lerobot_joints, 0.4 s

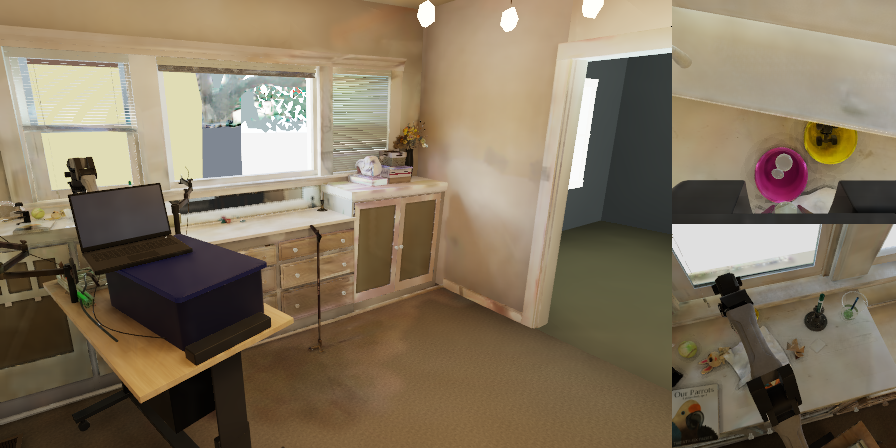R joints -6 141 136 -58 0 0, 544 -58 82, 45 -5 -89, -11 -99 0, 17. Camera -2247 705 617, 64 -72 -27, -75 -67 0
{"j1.pos": -6.2, "j2.pos": 141.3, "j3.pos": 136.2, "j4.pos": -57.9, "j5.pos": -0.2, "j6.pos": 0.3, "grip.pos": 22}

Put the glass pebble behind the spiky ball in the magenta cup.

{"j1.pos": -5.9, "j2.pos": 140.9, "j3.pos": 135.8, "j4.pos": -57.6, "j5.pos": 0.2, "j6.pos": 0.4, "grip.pos": 13}
